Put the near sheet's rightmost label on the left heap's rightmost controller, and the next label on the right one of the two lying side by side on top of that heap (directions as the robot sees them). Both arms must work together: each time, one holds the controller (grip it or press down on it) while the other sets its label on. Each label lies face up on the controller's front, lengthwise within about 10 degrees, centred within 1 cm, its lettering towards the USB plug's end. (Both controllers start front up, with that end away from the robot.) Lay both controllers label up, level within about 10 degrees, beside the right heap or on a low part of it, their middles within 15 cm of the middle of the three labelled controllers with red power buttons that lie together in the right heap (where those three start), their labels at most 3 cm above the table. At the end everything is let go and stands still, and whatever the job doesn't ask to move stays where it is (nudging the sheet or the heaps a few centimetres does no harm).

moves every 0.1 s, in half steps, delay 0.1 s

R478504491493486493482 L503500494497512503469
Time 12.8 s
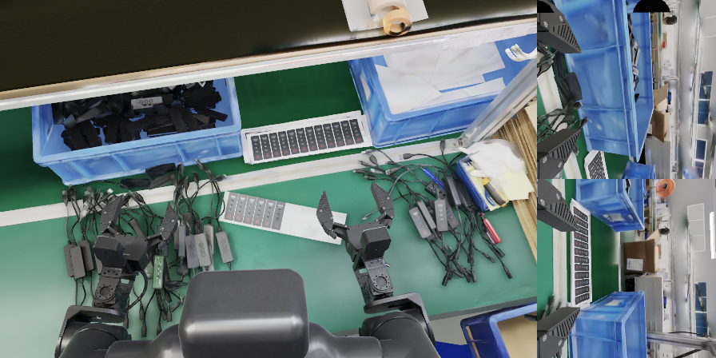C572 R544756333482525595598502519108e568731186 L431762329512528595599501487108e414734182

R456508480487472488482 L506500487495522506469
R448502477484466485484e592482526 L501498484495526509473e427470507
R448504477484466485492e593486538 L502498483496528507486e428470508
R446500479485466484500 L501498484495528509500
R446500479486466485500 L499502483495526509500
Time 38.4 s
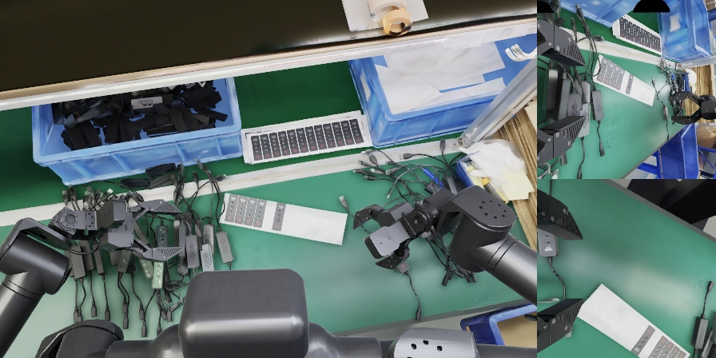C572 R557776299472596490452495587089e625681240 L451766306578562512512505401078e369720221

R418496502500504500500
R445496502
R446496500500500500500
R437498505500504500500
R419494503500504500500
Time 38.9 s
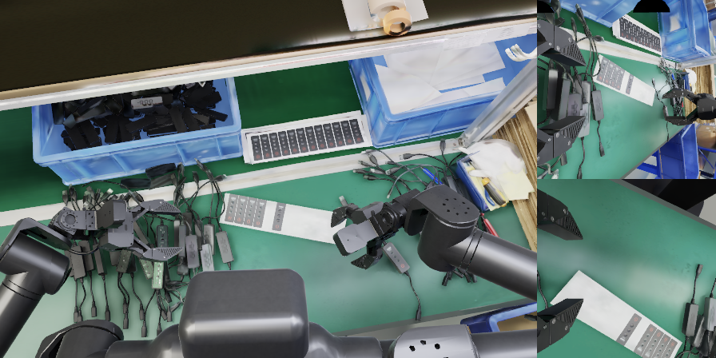C572 R542776300473596491456496590089e623683252 L451766306578562512512505401078e369720221

R446496503
R446496503501502501500
R437496505500506500500
R421494501500502500500
R446496500e470524554
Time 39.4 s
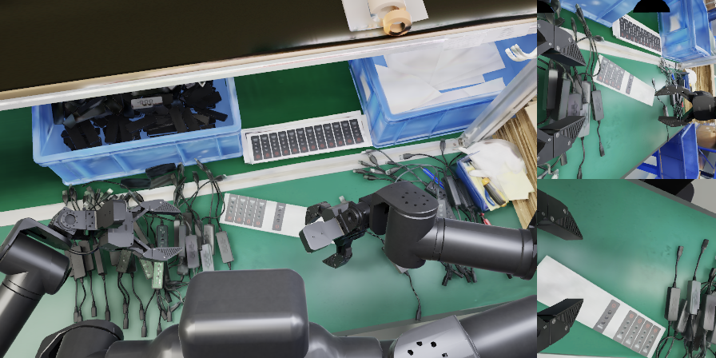C572 R527776301473596493461496592089e617687268 L451766306578562512512505401078e369720221

R448498499500502500500e464530551
R435500501499506499500
R419496500500504500500
R446496503
R446496503500502500500
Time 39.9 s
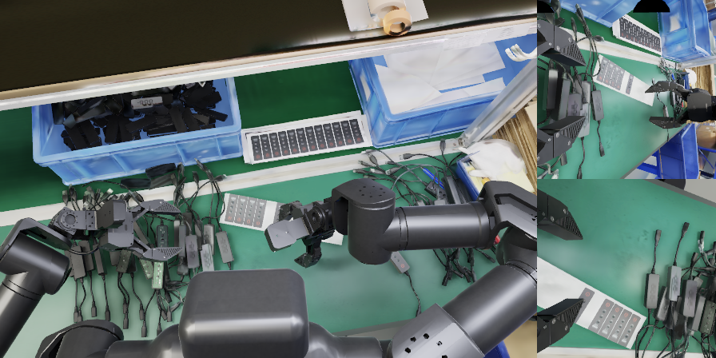C572 R512776302473596494464496593089e605693284 L451766306578562512512505401078e369720221

R438498506499506499500
R419496503500506500500
R446498503
R445498499499502501500
R438500503499506499500
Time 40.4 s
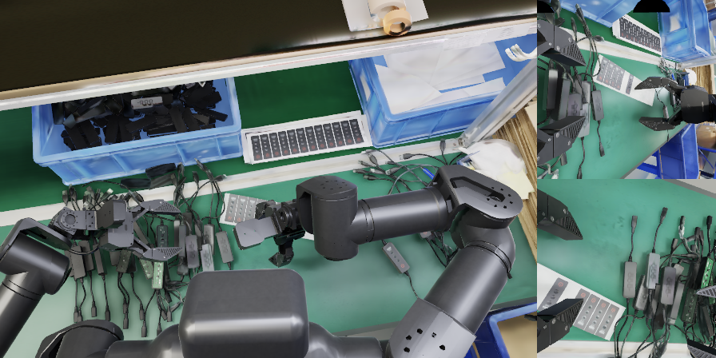C572 R498775303474596495468496595089e591701295 L451766306578562512512505401078e369720221

R426498501499506499500
R446496500
R460510499
R472522501500504500500
R477526498
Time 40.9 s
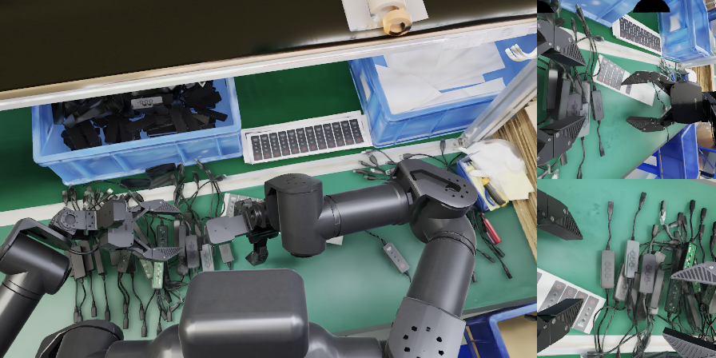C572 R485776304475597496471496596089e576708301 L451766306578562512512505401078e369720221

R481520497499504499500e476500508
R484516499e481492510
R486510504
R489510501
R489510498499502499500
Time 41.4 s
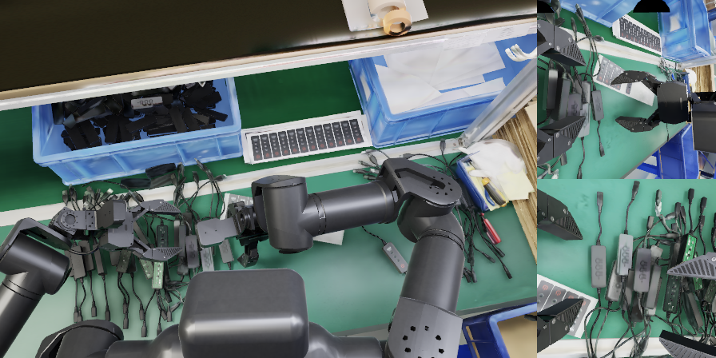C572 R481781303475597497473496596089e571709302 L451766306578562512512505401078e369720221

R489510501
R490510499e490490508
R494506500e496486507
hold
hold
